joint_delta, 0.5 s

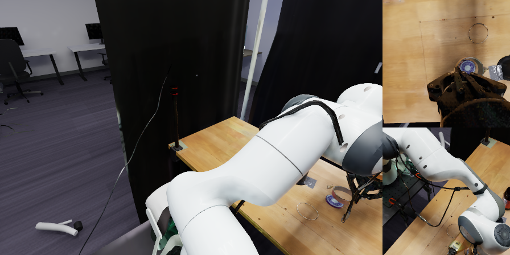R joints -8 49 -1 -73 -4 109 -7, 671 -112 72, -25 -4 -97, -1 100 -4, 4. Camera -148 -168 722, 47 71 -53, 83 -55 0

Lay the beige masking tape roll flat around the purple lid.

R499550511548516501503496
